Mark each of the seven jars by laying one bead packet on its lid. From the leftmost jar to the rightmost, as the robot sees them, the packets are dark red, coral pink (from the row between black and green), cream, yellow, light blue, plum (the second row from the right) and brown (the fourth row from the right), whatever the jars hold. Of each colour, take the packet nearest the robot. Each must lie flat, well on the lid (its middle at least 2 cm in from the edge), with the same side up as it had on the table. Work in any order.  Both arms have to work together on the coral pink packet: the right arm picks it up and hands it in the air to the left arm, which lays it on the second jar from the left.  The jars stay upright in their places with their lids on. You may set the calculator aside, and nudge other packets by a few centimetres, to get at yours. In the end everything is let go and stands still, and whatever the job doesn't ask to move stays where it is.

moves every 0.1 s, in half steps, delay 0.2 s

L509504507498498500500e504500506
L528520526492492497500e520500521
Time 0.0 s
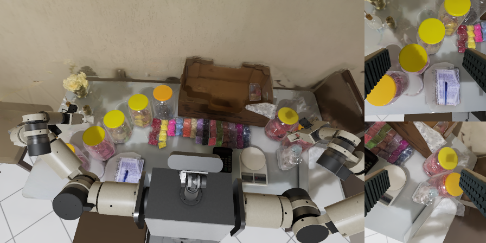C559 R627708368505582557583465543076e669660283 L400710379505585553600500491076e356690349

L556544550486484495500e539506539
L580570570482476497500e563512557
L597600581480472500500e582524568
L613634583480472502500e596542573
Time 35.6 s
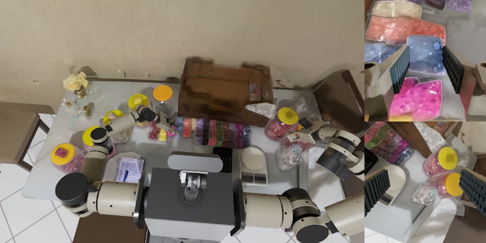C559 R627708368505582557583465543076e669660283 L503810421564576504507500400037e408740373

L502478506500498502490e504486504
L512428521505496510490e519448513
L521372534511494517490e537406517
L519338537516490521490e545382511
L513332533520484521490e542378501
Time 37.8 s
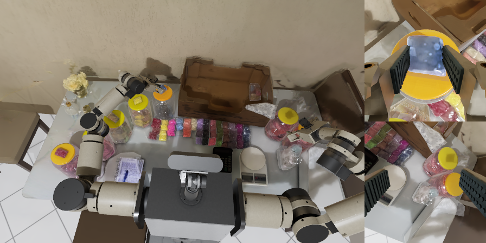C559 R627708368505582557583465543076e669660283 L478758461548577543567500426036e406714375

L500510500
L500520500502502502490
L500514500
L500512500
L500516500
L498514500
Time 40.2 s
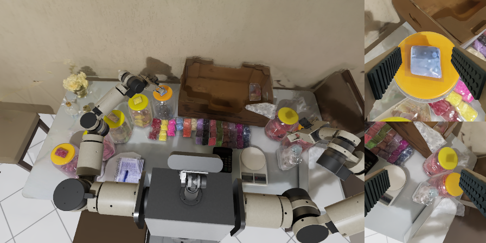C559 R627708368505582557583465543076e669660283 L477756461548577543566501425057e406712375

hold
R498502506498502500500e496498506
R492508523496506502500e488490527
R484518545492512507500e476482554
R475532566487516507500e462478581
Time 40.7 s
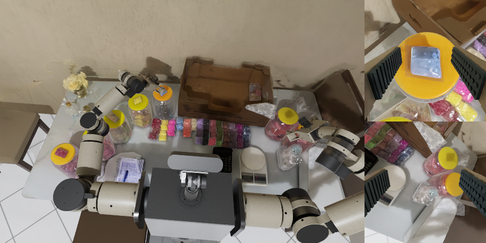C559 R626709370506582556584466542076e667659286 L477756461548577543566501425057e406712375

R466550583483520507500e448482606
R453572596481524510500e435492623
R442594603481526510500e425510638
R430618602481528508500e415532645
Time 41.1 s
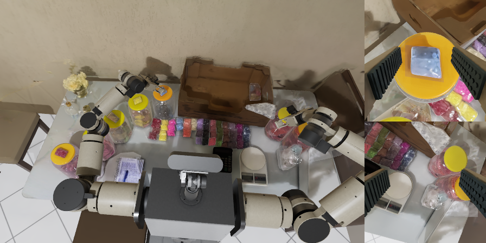C559 R618720389508589545592477531076e655658309 L477756461548577543566501425057e406712375

R417642593481528508500e405554646
R404660578481526510500e400576634
R394672558483524509500e395594621
R389676537483524507500e394608601
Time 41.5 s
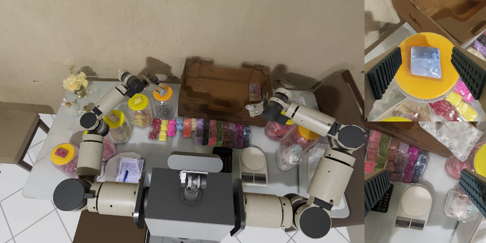C559 R600750410509595529599487511076e635668339 L477756461548577543566501425057e406712375

R383674515483522509500e394616579
R381664493485520509500e402612556
R390646477487518509500e410604535
R399624468489516509500e425590518
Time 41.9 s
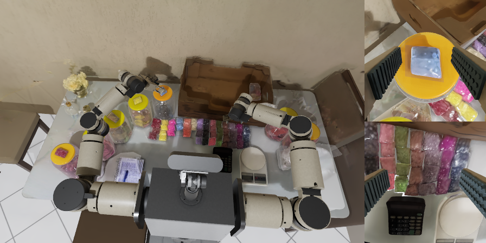C559 R575787415507598516600494494076e614690357 L477756461548577543566501425057e406712375

R417598466491512507500e436574507
R437568469492508507500e456552501
R466538481496506502500e476528500
R487514493e490510499
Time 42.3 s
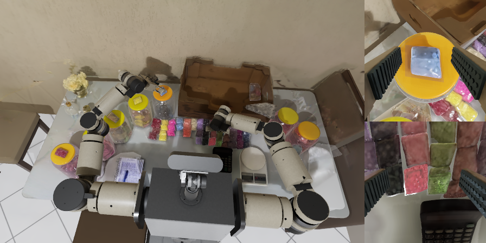C559 R558807410502600510599499485076e600706361 L477756461548577543566501425057e406712375

hold
hold
hold
hold
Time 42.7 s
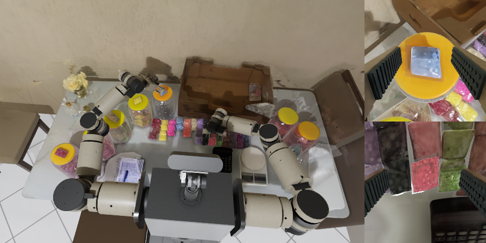C559 R555811408502600509599500484076e597710360 L477756461548577543566501425057e406712375

R500508502500500500461
R500518504500500500461
R500522504500500500470
R500522504500502500488
R500520502e484502495
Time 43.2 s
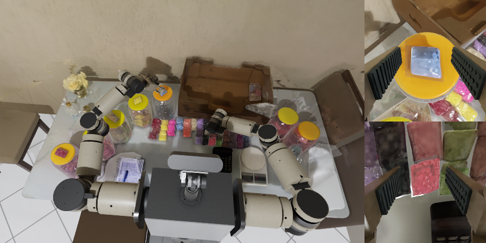C559 R555814409502600509599500483038e596711360 L477756461548577543566501425057e406712375

R500520500e484500495
R502510502
R500508498
R500510500
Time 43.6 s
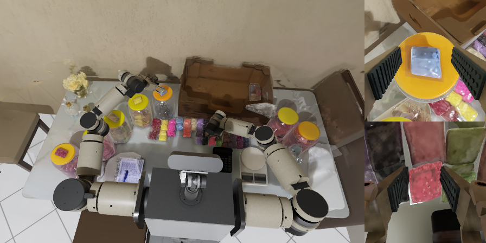C559 R555818409502600509598500482038e594713360 L477756461548577543566501425057e406712375

R500508500
R500506500
R500504500
R500504498
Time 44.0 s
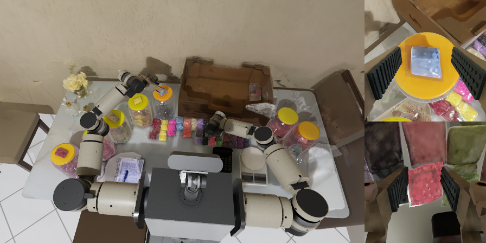C559 R555819409502600509598500482038e594714360 L477756461548577543566501425057e406712375

R500502500500498500463
R500500500500500500463
R500500500500500500468
R500498500500500500468
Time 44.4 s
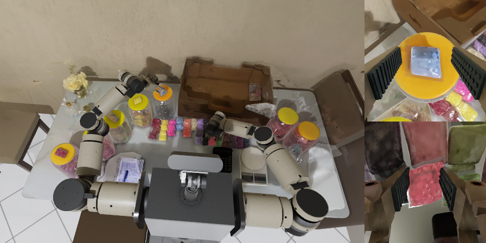C559 R555819409502600509598500483034e594713360 L477756461548577543566501425057e406712375

R500500500500500500468
R500490500
R500478500
R500474500e496474496
R500476500e496474494
R500474502
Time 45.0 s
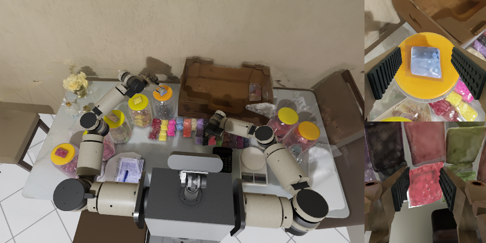C559 R555816409502600508598500483034e594712360 L477756461548577543566501425057e406712375

R500474502
R500486502
hold
hold
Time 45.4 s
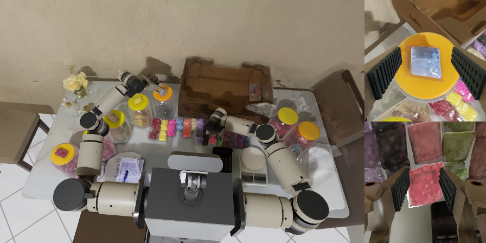C559 R555811409502600509598500483034e594708359 L477756461548577543566501425057e406712375

hold
R498498498498502502490e502498500
R492490495496512506490e502492500
R485480489497526508490e502482498
R477472484495538510490e502476496
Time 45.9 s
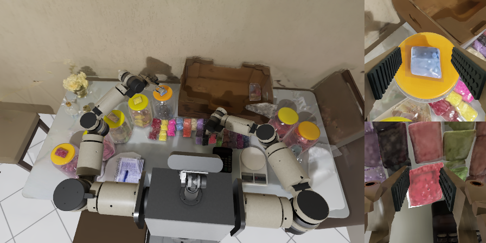C559 R554811408501600508598501480034e594707359 L477756461548577543566501425057e406712375

R470464480491546515490e502472494
R464458477487550517490e502466494
R460452475487554517490e501464492
R456448473485558517490e503462490
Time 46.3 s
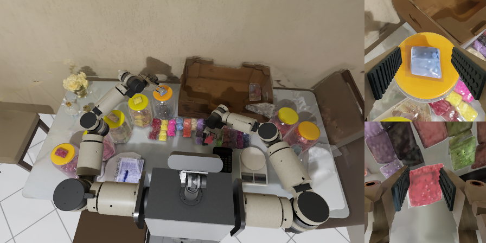C559 R548803404491600502584508446033e594700358 L477756461548577543566501425057e406712375

R456444475483556517490e503464490
R454444474481552518490e503464488
R456446475481550516490e501466488
R460452479483544513490e501470488
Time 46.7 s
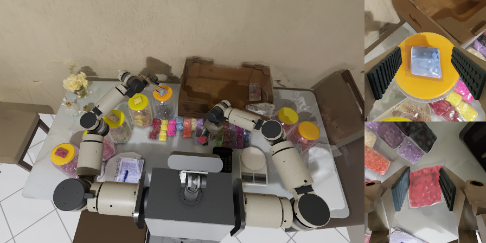C559 R539793398479598496555509417033e594694356 L477756461548577543566501425057e406712375

R466458481487534511490e501474490
R475468486489526507490e501482492
R485482493492514505490e500492496
R494492498e502496498
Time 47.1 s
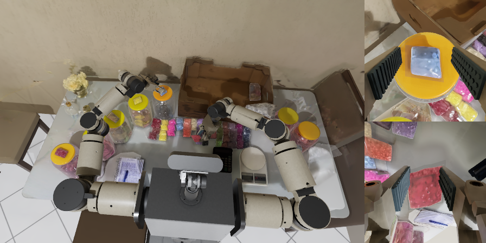C559 R531783393468595493526501404033e595688353 L477756461548577543566501425057e406712375

hold
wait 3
L558494445494512506500e524484498
L656490315484538525500e573448488
L671502230483552543500e602428476
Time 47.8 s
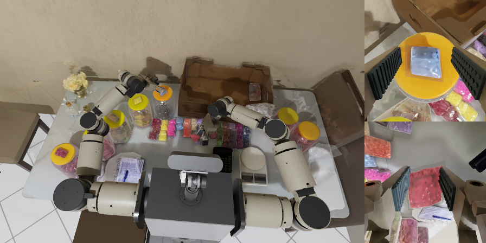C559 R529781393467594492523500403033e595687353 L483756456548579539563501423057e410709374

L596512288491538541500e578444474
L530506417497514518500e535476487
L505500490
hold
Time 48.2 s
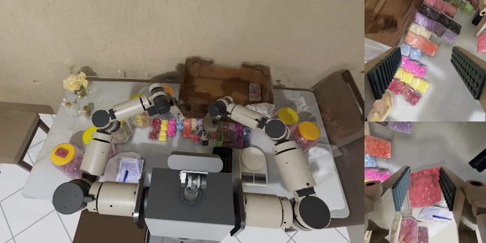C559 R529781393467594492523500403033e595687353 L506757415534592521540506408057e424700371

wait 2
L536534453496510502500e518520501
L599588360490530501500e550558498
L602586340488534499500e552562496
L544538422492516501500e526528496
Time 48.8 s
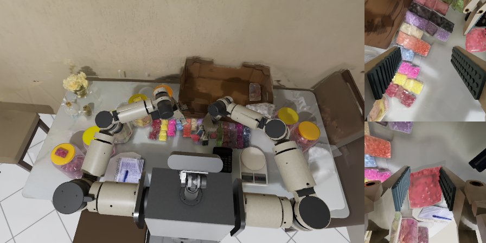C559 R529781393467594492523500403033e595687353 L517766400536592514529503404057e428703371

L507506487
hold
hold
hold
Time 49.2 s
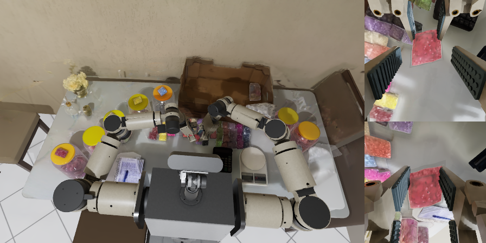C559 R529781393467594492523500403033e595687353 L523771390536593508523500403057e433709370

L504508500500500500493
L506516500500500500493
L506518500500500500495
L506518500
L506520500
L506518500
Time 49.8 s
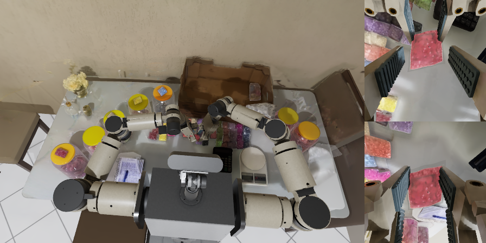C559 R529781393467594492523500403033e595687353 L524774390536593508522500403051e434711370

L504510500
L502506500
L502506500
L502504500500500498460
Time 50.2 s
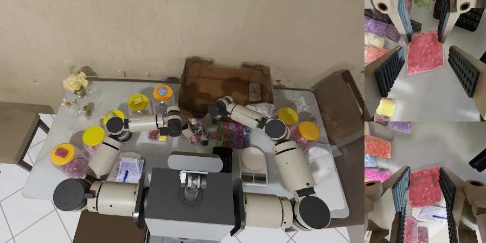C559 R529781393467594492523500403033e595687353 L525777390536593508522500403051e434712370

L500502500500500498460e496492500
L500500500500500500462e500490500
L500500500500500502467
L500500498500500500467
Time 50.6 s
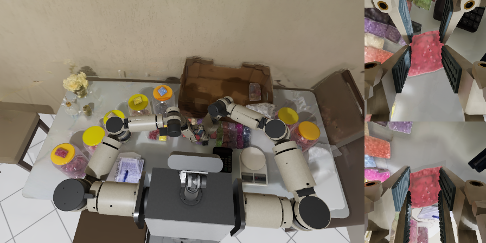C559 R529781393467594492523499403033e595687353 L525778391537593508522500403034e434712370

L500500498500500500467
R500500500500500500517
R500500500500500500517
R500500500500500500515
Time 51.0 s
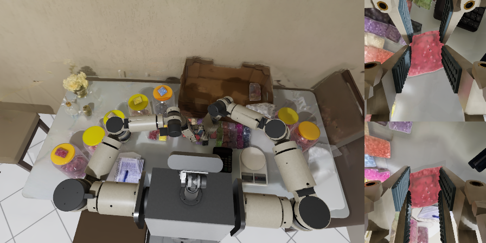C559 R529781393467594492523499403034e595687353 L525778391537593508523500403034e434712370

hold
hold
hold
hold
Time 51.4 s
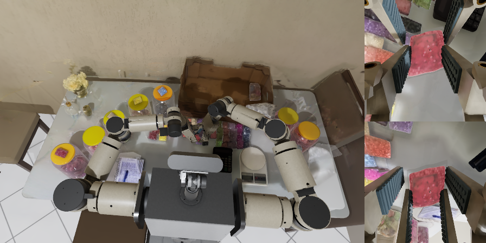C559 R529781393467594492523500403049e595687353 L525778390537593508522500403034e434712370

R506494502500500500509 L498492500
R512486503500500500509 L496486500
R514484503500500500506 L494484500
R514484503e501484492 L494482498
R514482503e501484492 L496482498
R514484505 L496482500
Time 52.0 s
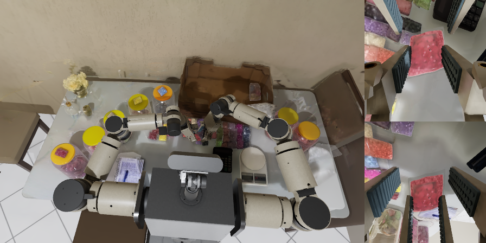C559 R532778393466594491523499403057e597685353 L524774390536593508522500403034e433710370

R506492504 L498490500
hold
hold
hold
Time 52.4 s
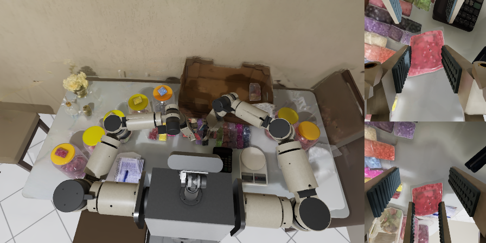C559 R534776394467594492522500403057e597683352 L523772390536593508522500403034e433709370

L490498503498502500490e490502505
L463494511494504498490e467508513
L427490522488506497490e435516521
L396486526484510497490e414526525
L371484524481516493490e393534520
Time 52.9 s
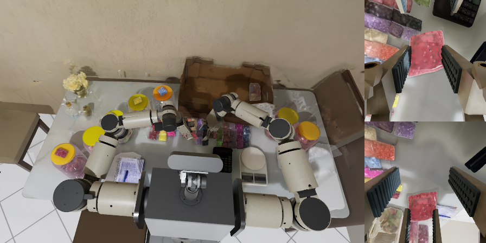C559 R534776394467594492523500403057e597683352 L515771392537593502519495402034e424711372

L353484518481518487490e375540512
L342484510485518485490e368544500
L337484499489520483490e371546486
L343484490490520479490e376544474
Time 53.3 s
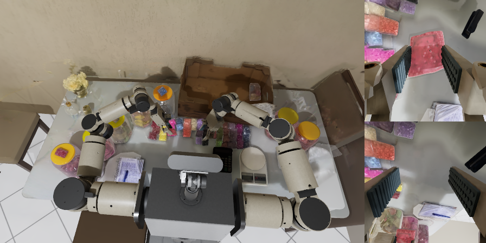C559 R534776394467594492523500403057e597683352 L482767396543589484503481402034e400719374

L356488483494518480490e391540464
L376490480499516484490e411532463
L408492481501512486490e433524467
L449496488501506492490e462514479
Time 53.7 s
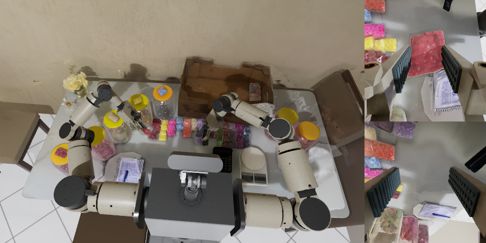C559 R534776394467594492523500403057e597683352 L450764392552581473485477404034e377727369

L482500495e487506493
hold
hold
hold
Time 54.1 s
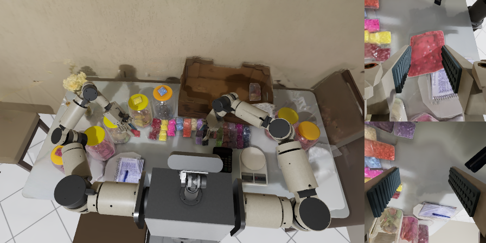C559 R534776394467594492523500403057e597683352 L443763390554579472482478404034e370729366

hold
L484500505500498498490e489502493
L443498515503494492490e462508477
L393496522507490485490e432514453
L355496521511484483490e416514432
L334496509515482481490e409514415
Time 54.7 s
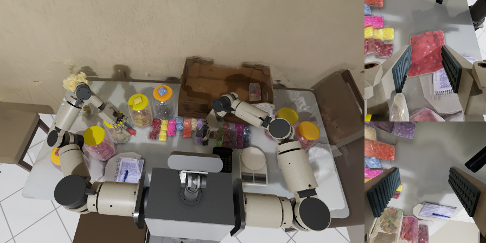C559 R534776394467594492523500403057e597683352 L434763393558577475483481403034e364730361

L329496491517482483490e416510406
L344494478517482487490e431506409
L380494473513486491490e450502424
L428496482508490495490e472500454
